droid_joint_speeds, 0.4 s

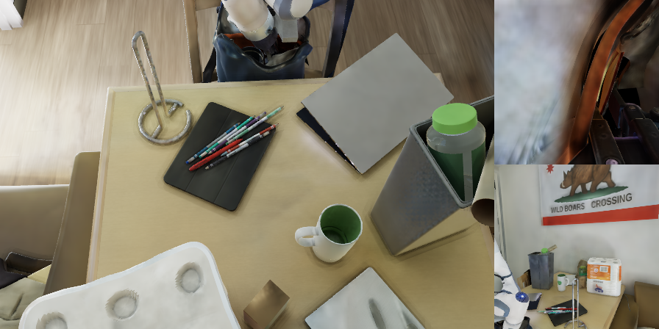R joints 16 37 -8 -135 59 149 33, 389 82 -61, -20 35 -92, 98 15 -16, 19. Camera 1281 112 974, -45 -6 -89, -14 99 0

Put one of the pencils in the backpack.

[0.05, -0.16, -0.08, -0.08, -0.12, -0.07, 0.13, 0.78]
